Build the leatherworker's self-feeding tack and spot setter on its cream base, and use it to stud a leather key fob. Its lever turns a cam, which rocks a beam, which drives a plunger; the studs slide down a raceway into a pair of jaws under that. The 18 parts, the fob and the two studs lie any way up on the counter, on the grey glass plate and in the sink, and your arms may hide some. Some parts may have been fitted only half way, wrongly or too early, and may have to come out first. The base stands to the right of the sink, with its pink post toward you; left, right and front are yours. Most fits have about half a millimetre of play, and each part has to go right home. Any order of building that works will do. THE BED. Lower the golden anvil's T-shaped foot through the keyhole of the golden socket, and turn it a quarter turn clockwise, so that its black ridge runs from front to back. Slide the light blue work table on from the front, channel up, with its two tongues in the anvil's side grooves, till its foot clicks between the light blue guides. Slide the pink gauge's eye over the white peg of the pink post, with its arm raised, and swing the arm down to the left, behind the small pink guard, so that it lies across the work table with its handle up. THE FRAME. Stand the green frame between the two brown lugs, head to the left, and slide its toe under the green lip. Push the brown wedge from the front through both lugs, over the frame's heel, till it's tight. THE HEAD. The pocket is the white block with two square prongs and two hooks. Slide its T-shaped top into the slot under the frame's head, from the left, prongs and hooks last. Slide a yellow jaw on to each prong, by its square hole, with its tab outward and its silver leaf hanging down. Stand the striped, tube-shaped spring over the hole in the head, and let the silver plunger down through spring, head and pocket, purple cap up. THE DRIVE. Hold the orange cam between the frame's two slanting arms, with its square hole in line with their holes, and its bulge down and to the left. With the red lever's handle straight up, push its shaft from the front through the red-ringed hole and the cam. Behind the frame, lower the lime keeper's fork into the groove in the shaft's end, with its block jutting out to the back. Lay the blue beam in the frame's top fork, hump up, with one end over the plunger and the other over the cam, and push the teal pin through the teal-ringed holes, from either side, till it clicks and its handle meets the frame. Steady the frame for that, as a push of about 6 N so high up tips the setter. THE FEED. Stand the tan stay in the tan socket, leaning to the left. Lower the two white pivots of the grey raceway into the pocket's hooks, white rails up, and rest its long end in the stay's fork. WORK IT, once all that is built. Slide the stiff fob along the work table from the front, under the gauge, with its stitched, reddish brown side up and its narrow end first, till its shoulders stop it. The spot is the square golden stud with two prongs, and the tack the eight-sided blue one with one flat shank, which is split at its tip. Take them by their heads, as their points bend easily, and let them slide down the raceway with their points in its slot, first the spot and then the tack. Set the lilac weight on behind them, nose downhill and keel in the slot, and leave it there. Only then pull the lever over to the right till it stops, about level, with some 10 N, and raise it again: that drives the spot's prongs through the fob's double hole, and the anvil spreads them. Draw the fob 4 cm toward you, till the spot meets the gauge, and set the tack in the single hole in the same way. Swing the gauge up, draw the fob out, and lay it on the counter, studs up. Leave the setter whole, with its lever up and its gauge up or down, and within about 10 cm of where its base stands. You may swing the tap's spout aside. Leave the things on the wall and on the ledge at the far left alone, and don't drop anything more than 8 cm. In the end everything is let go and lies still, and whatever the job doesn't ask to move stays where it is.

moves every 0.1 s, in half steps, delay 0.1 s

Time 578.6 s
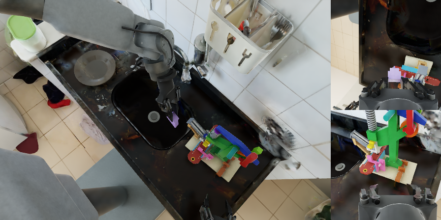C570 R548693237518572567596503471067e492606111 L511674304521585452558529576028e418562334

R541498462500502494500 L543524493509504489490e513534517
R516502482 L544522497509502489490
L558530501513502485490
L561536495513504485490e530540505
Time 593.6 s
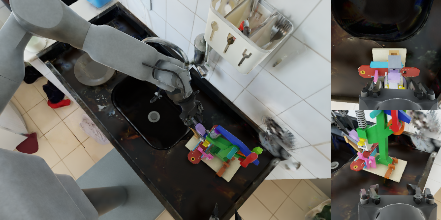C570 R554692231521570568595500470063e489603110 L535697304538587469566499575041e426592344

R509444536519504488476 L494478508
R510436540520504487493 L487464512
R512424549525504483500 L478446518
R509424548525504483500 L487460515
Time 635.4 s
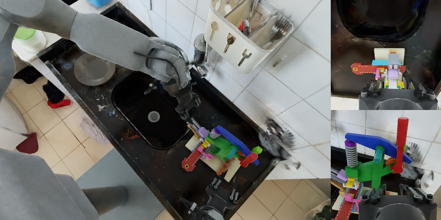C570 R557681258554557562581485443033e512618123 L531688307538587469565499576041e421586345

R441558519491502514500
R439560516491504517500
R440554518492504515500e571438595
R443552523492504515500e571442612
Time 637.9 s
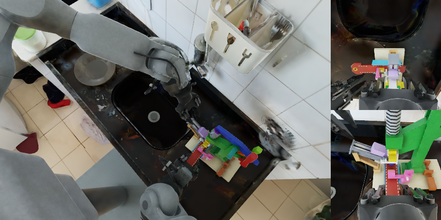C570 R532707276542577548575500434033e543599177 L531688307538587469565499576041e421586345

R519510523
R513516517
R512516516
R511512515
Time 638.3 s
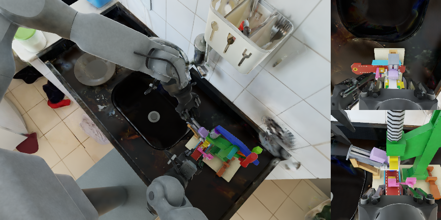C570 R536709280542577548576499435033e543600181 L531688307538587469565499576041e421586345

R508510512499500499500
R508508509
R504504504
R504506504
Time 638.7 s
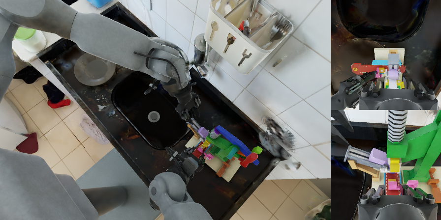C570 R538711282543576548576498435033e544600184 L531688307538587469565499576041e421586345

R503508506
R505510506
R503506506
R503504503
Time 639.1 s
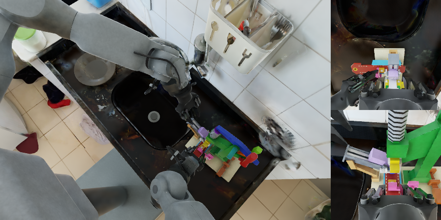C570 R538712283543577548576498435033e544601185 L531688307538587469565499576041e421586345

hold
hold
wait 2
R500500500500500500466
R500500500500500500466
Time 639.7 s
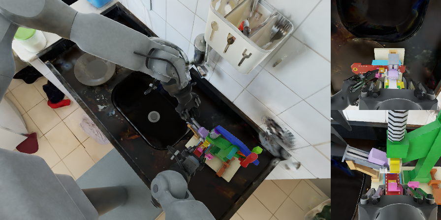C570 R539713283543577548576498435028e544601185 L531688307538587469565499576041e421586345

R500500500500500500477
R500500500500500500481
R500500500500500500481
R500500500500500500481
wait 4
R501494499511500512490
R503486497522500523490
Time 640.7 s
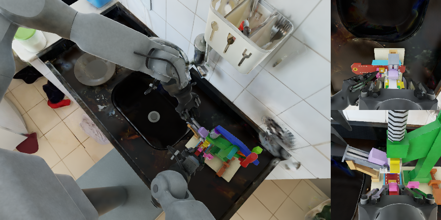C570 R539713283542577549576500435020e543601183 L531688307538587469565499576041e421586345

R506482495526502528490
R507482493527502529490
R509482492526500531490
R509482492526500531490
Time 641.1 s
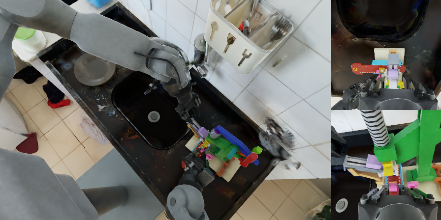C570 R539710283527574562574525437020e540603164 L531688307538587469565499576041e421586345

R510482490527502529490
R510484490527502529490
R510486490526502528490
R512486489524502529490
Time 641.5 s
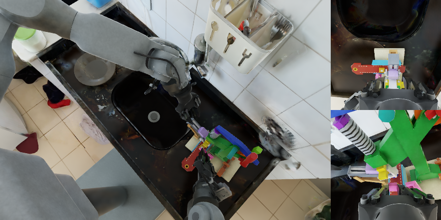C570 R541707282513566574566551444020e534606149 L531688307538587469565499576041e421586345

R512488489524502529490
R512488489526500528490
R512490489526500528490
R515492489526502528490
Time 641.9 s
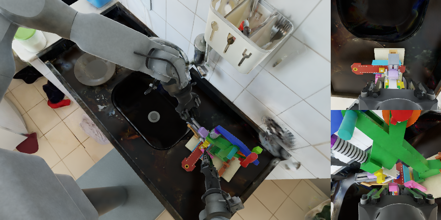C570 R543706280500553585553572455020e530609143 L531688307538587469565499576041e421586345

R515492489524502529490
R513494491524500529490
R514496492526500528490
R514498492526500528490
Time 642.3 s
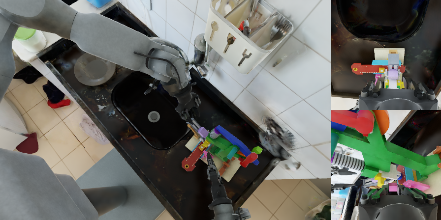C570 R545704277491536593535588469020e532611145 L531688307538587469565499576041e421586345

R514498492526500528490
R516500494526500528490
R514500495523500525490
R513502496519500521490
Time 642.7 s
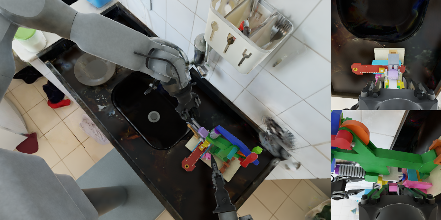C570 R547704275486516598516598486020e536615153 L531688307538587469565499576041e421586345

R510502499516500518490
R510502499516500518490
R510502496518500519490e503546524
R510504496518500519490e499550520
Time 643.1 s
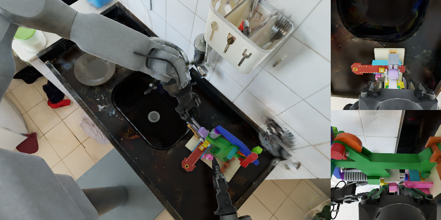C570 R549705274484503599503600498020e538622160 L531688307538587469565499576041e421586345

R507502499510500510490
hold
hold
hold
